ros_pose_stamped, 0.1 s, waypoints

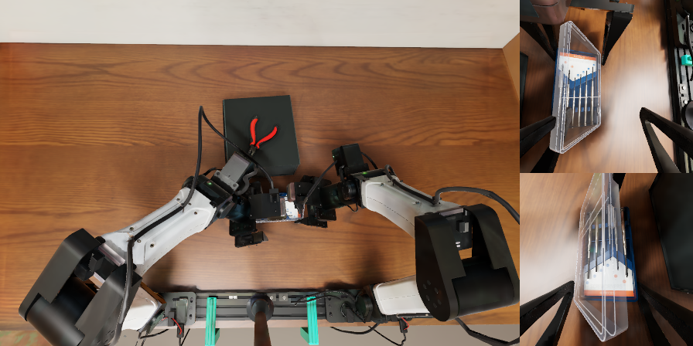R 240 -100 18, -3 61 -79, 100 5 0, 76. L 195 -5 54, -13 -55 -83, -99 0 16, 88. Camera 64 27 790, 33 -4 -94, -2 -100 3
right_pose: {position: {x: 0.2398, y: -0.0997, z: 0.0184}, orientation: {x: -0.651, y: -0.686, z: -0.225, w: 0.234}}
right_gripper: {position: 0.0763}
left_pose: {position: {x: 0.1952, y: -0.0051, z: 0.0537}, orientation: {x: 0.691, y: -0.660, z: 0.147, w: 0.255}}
left_gripper: {position: 0.0883}

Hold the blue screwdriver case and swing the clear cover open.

right_pose: {position: {x: 0.2400, y: -0.1001, z: 0.0185}, orientation: {x: -0.653, y: -0.685, z: -0.225, w: 0.232}}
right_gripper: {position: 0.0737}
left_pose: {position: {x: 0.1845, y: -0.0036, z: 0.0613}, orientation: {x: 0.695, y: -0.660, z: 0.143, w: 0.247}}
left_gripper: {position: 0.0877}
